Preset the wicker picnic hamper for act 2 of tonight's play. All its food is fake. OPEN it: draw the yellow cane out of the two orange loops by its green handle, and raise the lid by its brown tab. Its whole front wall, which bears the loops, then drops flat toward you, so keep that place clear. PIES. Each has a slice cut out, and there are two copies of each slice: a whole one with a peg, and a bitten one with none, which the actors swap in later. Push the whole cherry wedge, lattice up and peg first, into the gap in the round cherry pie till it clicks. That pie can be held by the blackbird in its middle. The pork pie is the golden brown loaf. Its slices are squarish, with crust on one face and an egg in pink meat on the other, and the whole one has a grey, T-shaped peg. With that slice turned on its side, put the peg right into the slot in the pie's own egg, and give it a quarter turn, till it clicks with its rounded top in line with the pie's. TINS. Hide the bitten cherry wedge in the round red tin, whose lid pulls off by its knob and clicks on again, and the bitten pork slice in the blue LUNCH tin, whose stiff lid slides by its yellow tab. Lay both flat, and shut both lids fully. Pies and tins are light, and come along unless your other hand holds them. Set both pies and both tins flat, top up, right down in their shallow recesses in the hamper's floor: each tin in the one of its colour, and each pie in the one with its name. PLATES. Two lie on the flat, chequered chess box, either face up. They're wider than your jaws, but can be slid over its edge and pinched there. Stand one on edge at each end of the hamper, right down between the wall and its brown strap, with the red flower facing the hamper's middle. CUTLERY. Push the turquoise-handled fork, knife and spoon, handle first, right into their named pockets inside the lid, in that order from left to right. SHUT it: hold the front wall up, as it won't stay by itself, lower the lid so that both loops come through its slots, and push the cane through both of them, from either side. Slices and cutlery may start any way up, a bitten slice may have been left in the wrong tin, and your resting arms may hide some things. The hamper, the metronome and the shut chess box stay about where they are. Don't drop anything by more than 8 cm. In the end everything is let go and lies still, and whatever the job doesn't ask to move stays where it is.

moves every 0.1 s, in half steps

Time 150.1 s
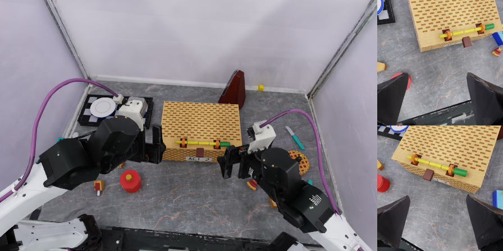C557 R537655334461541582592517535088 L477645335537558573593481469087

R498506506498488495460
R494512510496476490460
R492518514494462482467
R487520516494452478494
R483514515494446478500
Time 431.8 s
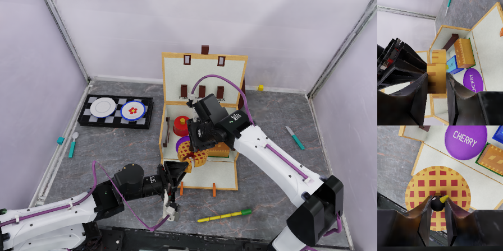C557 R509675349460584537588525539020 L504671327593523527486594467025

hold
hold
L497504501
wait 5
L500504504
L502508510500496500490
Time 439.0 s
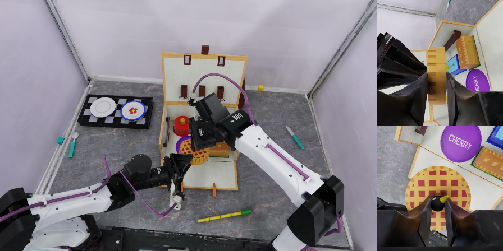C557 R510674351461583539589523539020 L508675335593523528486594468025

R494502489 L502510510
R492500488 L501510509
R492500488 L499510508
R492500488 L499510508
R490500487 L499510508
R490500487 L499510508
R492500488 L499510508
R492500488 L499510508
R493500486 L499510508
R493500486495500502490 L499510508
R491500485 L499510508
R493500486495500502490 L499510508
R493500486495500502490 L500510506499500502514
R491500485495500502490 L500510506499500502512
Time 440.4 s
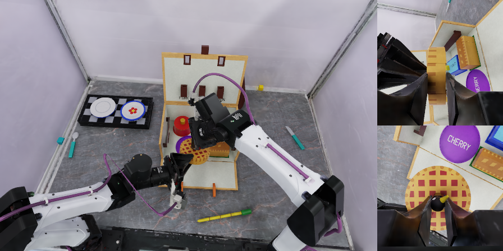C557 R509674350460583538588525540020 L507676337592524529486593467031

R491500485495500502490 L499510502499500502511
R510502502500506496490 L507492483502506496500
R515502506500508496490 L505484476504506495500
R515502506500508496490 L501480470504506495500
R515502506500506496490 L495474459504506495500
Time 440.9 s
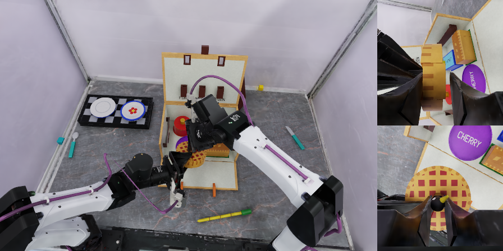C557 R507674348457583536587528540020 L506678337591527531484592465037

R514502508502504494490 L492470451504508495500
R517502511505504493490 L494470452505508493500
R514500512505504493490 L496474453506510492500
R513498516506504496490 L498488454502512494500
R511498515506502496490 L500486452503512493500
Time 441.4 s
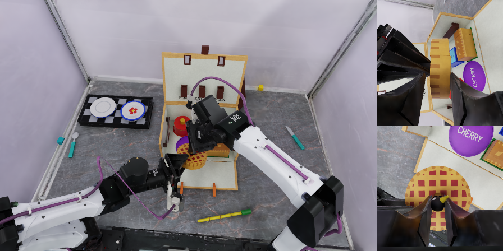C557 R508675347458584534588528539020 L503674334590527533485593466037

R508498516507502499490 L502484453503512493500
R505496515507502499490 L505486457503514493500
R502496512 L504488458503514493500
R501496509 L502488458503514493500
R499496508 L503486456503514493500
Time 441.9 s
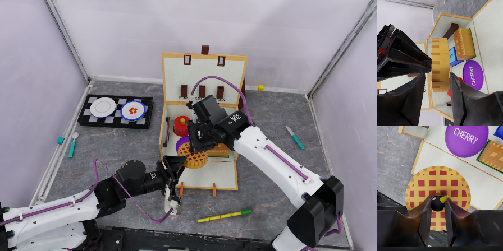C557 R509675348460584536589525539020 L502673331590527534485593466037

R498496506 L506488459503514493500
R496498505 L508494464503514493500
R497498501 L509498467502514494500
L511500468502514494500
L511496468502514494500
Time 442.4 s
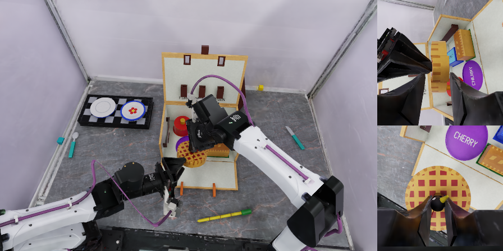C557 R508674349459583538588525539020 L502673329591527533485593466037

L511494472503514493500
L510486482503510493500
R501504498 L509484489503508493500
R501504498 L507486494504504495500
R501504498 L504490495
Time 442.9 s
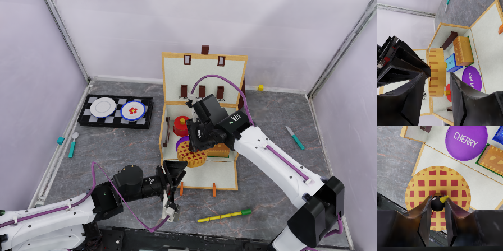C557 R508674349459583538588525539020 L503672327593524529486593467037

R501504498 L501496498
R501504498
hold
L499504502
L498504504
L499504502
L499504502
L499504502
L499504502
L499504502
L495506507500486504507
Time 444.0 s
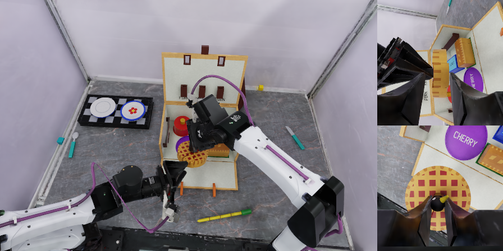C557 R508674349460583538589525539020 L503671326593523529487594468037

L492508514502472510507
L493510512504460512505
L491510516503452514500
L492506518502446516500
L495494522504442512500
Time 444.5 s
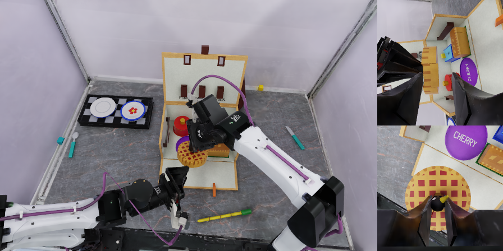C557 R508674349460583538589525539020 L504675324584530544482594470042

L494482526503440508500
L489480526504440506500
L484480528501452503500
L483480525501466498500
L485480522500478496500
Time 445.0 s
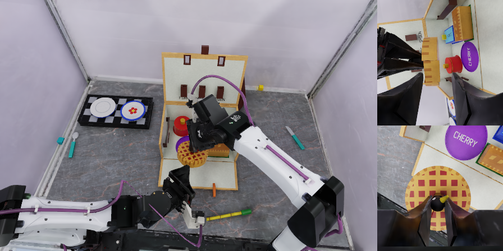C557 R508674349460583538589525539020 L504675325570533563484594469042

L491482516498486495500
L495484511498490495500
L499484508498492495500
L501484507498494495500
L502486505498496495500
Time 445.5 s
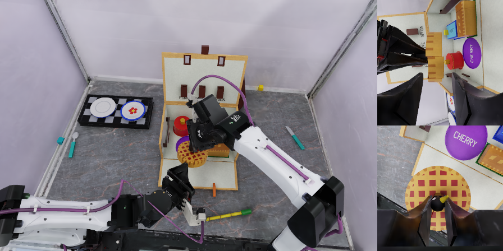C557 R508674349460583538589525539020 L504673326568532566487594468042

L501494503
hold
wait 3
L502502505
L504502510
L506506518
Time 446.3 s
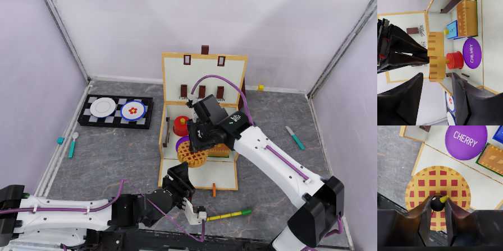C557 R508674349460583538589525539020 L503673327567532567487594467042

L510506524499500502500
L512500518
L515496515
L514492512502504496500
L515494517503504497500
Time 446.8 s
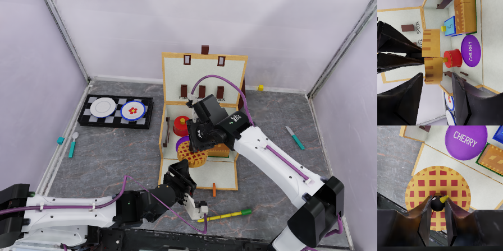C557 R508674349460583538589525539020 L503675330565535568486593466043

L515494515503504497500
L517490516504506495500
L517488516504506495500
L516486513505506493500
L516486509504506495500
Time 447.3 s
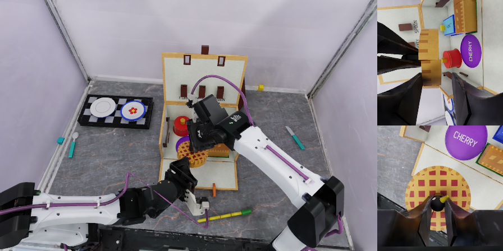C557 R508674349460583538589525539020 L504677333564536568486593465043

L514484504504506495500
L512484503504506495500
L512484503506506496500
L510486502506506496500
L510488502504504495500
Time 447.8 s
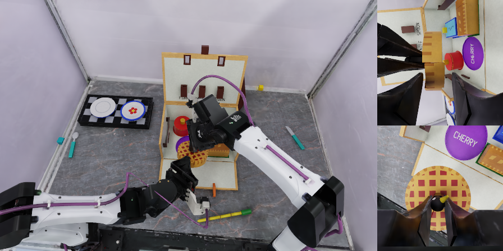C557 R508674349460583538589525539020 L505676333566534567487593466043

L506492500
hold
hold
hold
hold
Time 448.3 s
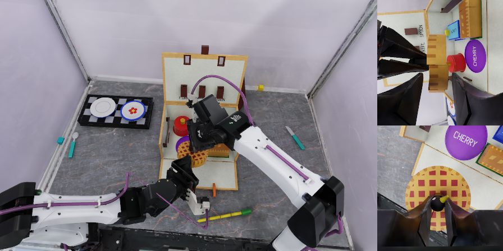C557 R508674349460583538589525539020 L506675333567532567488594467043

hold
L497502501499500502460
L497502501499500502460
L497502501499500502471
L498502499499500502476
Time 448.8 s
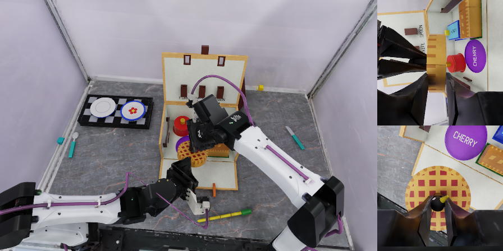C557 R508674349460583538589525539020 L506675333567532567488594467025

L498502499499500502476
L498502499499500502476
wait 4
L500504504
L500506511
L503506514
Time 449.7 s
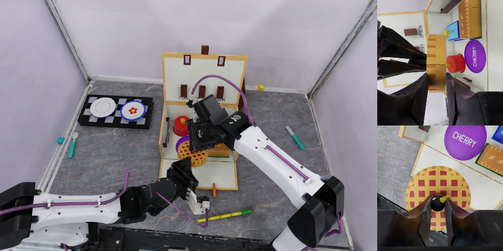C557 R509674349460583538589525539020 L506675334568533566487593467025

L504508517
R497500497 L503508514
R497500497 L500508511
R494500493 L499508508
R494500493 L497508507
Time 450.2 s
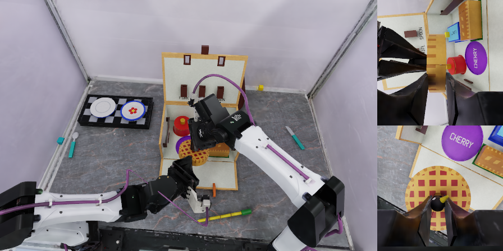C557 R510674350461583539589524538020 L507675335568533565487593467025

R494500493 L497508507
R494500493 L497508507
R494500493 L497508507
R494500493 L497508507
R492498492 L496508505
R492498492497496503490 L496506505
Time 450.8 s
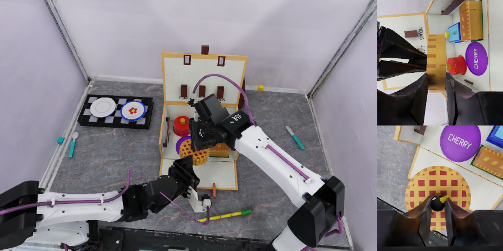C557 R510674350462583540590523538020 L507675335568532565487594467025

R493498491497496503490 L495506502
R493500491495498502490 L495506502
R491500490495498502490 L495506502
R492498492497498503490 L495506502
R492498492497498503490 L495506502
R492498492497498503490 L495506502
R492498492497498503490 L495506502
R492498492 L495506502
R492498492 L493504495
R492498492 L493504491
R492498492 L493504491
R492500492 L491502485
R492500492 L491498481
R494500493 L491498481
R496500494 L489498478
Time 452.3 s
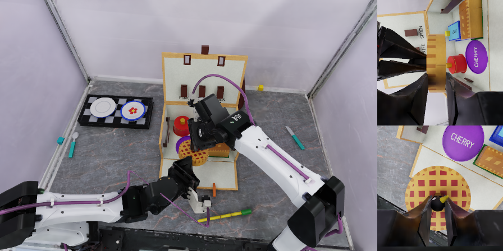C557 R509674350460583539589525539020 L507675334567533567486594468025

L490496476
L491496479
L494498482
R505500504 L496498483
R505500504 L497498486
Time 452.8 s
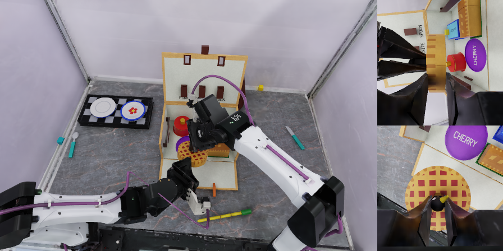C557 R509674349459583537588526539020 L506675333567533567486594468025

R505500504 L497496486
R505500504 L497496486
R504500506 L497496486
R505498509 L498496490
R508498512 L500496494
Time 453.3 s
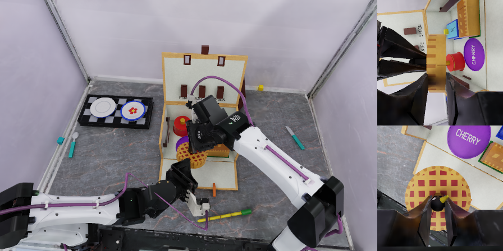C557 R508675347459584536588527539020 L505675332567533567486593467025

R510498513 L501498498
R510498513
R510498513
R510498513
R510498513 L501498498503502499514
R508498512 L500500500502500501512
R508498512 L499500493499500502511
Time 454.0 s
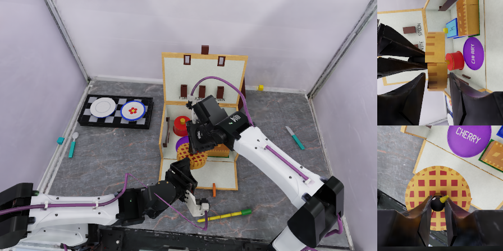C557 R508675347459584535588527539020 L505675332566533567486593467036

R507498514 L500496485499500502500
R504496517 L503490471
R503496514 L506486464
R501496513 L507488468
R500496511 L507486473
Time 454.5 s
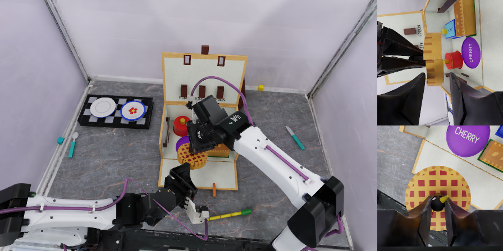C557 R508675347460584536588526539020 L505675327566534567484593468036

R498496510 L507482479
R499498508 L508478480
R500498506 L512472481498500495500
R500500504 L512470481499500493500
L512470481499500493500
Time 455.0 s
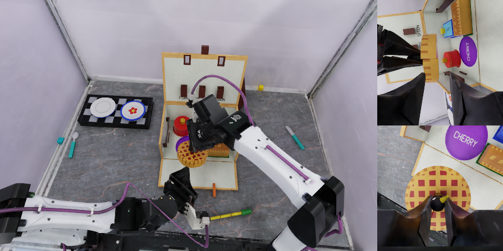C557 R508674349459583538588525539020 L504675323565535567483593468036

L511472483499500493500
L511474489498500495500
L513476495498500495500
L512476496498500495500
L512478496498502495500
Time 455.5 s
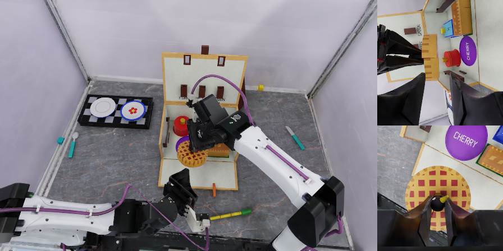C557 R508674349459583538588526539020 L504674322565535568484593468036

L512478496498502495500
L514478497498502495500
L512480496498502495500
L509490495
L504500495
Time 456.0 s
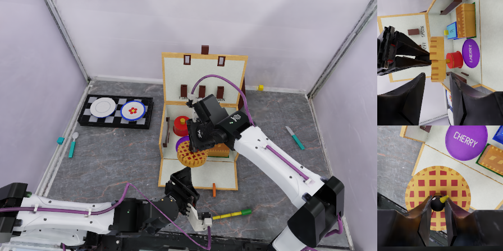C557 R508674349459583538588526539020 L506671322566533568486593467036

L502504496
hold
hold
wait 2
R493510527508504497490
R490518556518510494490
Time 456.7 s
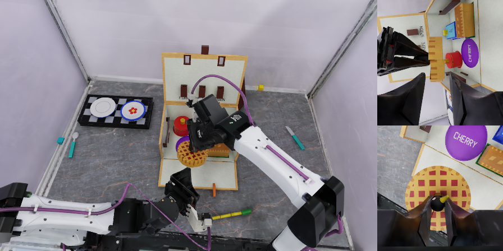C557 R508674350460583539589525539020 L506672322566534567486593467036

R486522566521512491490
R484530580527516492490
R485530589532518491490
R484532597537520494490
R487528573528516494490
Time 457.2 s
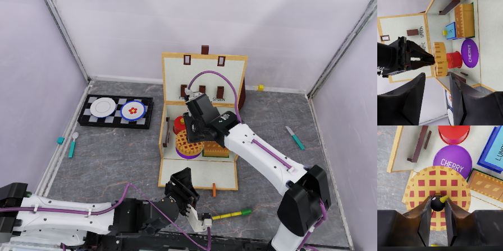C557 R506680364468578554593516533020 L506672322566534567486593467036

R490548561525516493490
R493560553522516489490
R493562549521514491490
R494574541517512490490
R495572533515512491490
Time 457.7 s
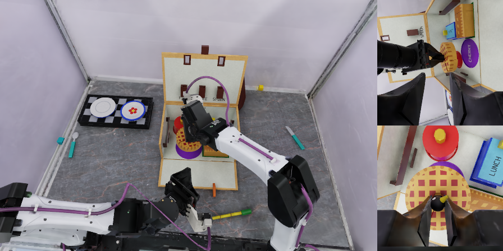C557 R507691372476574563596508527020 L506672322566534567486593467036

R496556526514510493490
R494550519512508492490
R496544516511506494490
R497540512509506493490
R497532507509504495490
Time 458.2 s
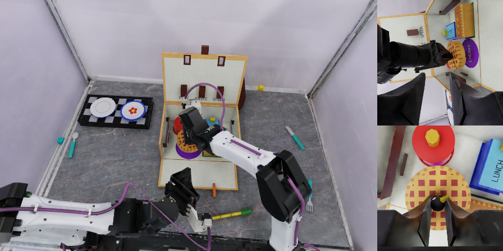C557 R507699375480572566597505524020 L506672322566534567486593467036

R497530503507504494490
R498528499504502495490
R496528498504502495490
R499532497502502494490
R500534496502502494490
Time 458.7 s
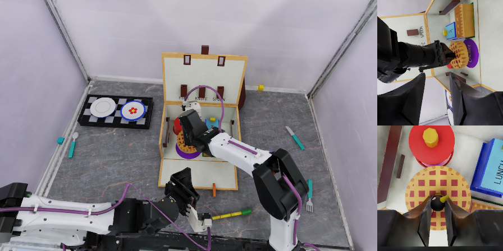C557 R507703376481571568597504523020 L506672322566534567486593467036

R500534496
R498530495
R497524497
R497518497
R498514495
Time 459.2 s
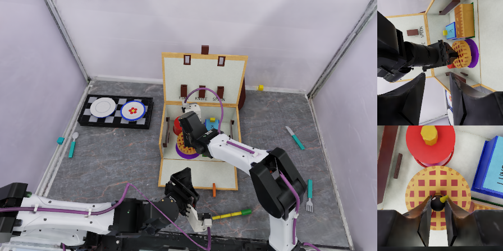C557 R507705377482571568597504523020 L506672322566534567486593467036

R498514495
R500516494
R500514494
R502510496
hold
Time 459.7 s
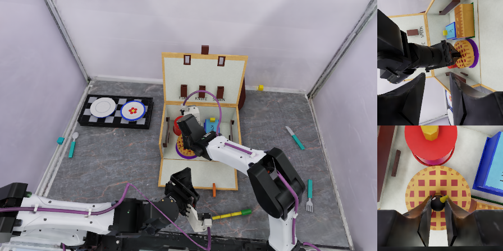C557 R507707376483571568597501522020 L506672322566534567486593467036

hold
hold
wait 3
R500506500
R498512499497500501490
R500518500
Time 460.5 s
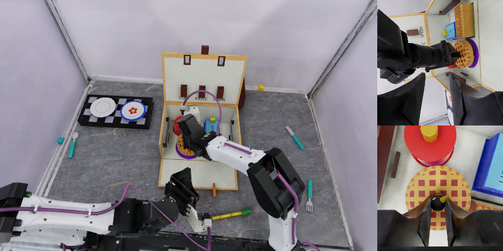C557 R507707376483571569598501522020 L506672322566534567486593467036

R501524498
R502526496
R501518498
R498516499
R497514501
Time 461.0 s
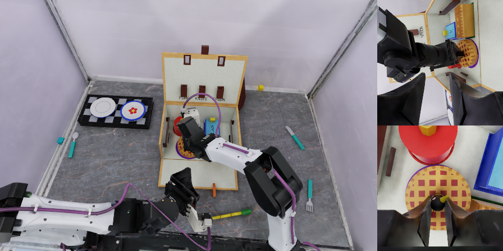C557 R507711376484571568598501522020 L506671322566534567486593467036

R497516501
R500514500
R500514500
R501510498
R501506498
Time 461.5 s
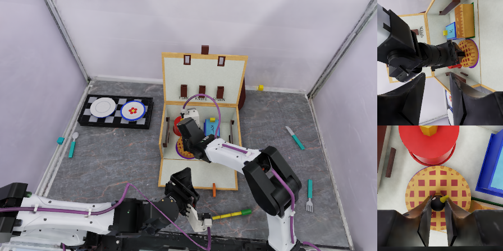C557 R507712376484571569597501522020 L506671322566534567486593467036

R501506498
R501508498
R501506498
R501506498
R501506498
R501506498
R501506498
R501506498
R501506498
R501506498497500501516
R501506498497498501516
R500506496496498500515
R502502494
R504476491
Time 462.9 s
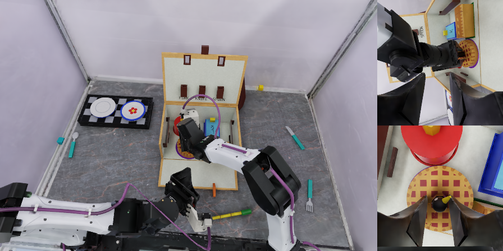C557 R506713376482571568597502523035 L506671322566534567486593467036

R505448487499500497500
R507422483
R508398482502502496500
R504398491
R496410498509502504500
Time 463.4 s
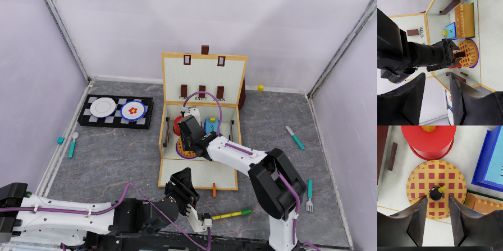C557 R508708373484574566597500523035 L506671322566534567486593467036

R496434500507502503500
R498452499506502500500
R496454500506502500500
R494452504507502503500
R494452504507502503500
